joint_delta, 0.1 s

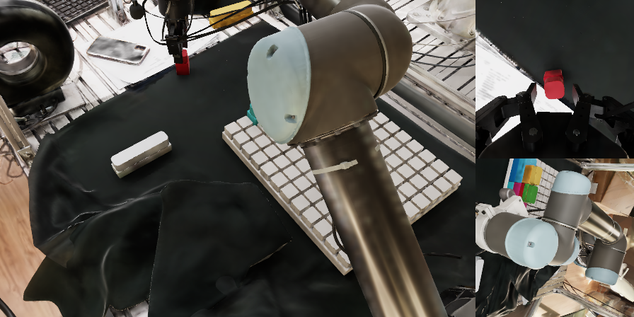R joints -10 -36 32 -86 -91 127, 834 -40 61, -1 0 -100, -70 71 1, 56. Camera 133 387 716, 45 -40 -80, -65 -76 2

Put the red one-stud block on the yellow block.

R499495524478500499499
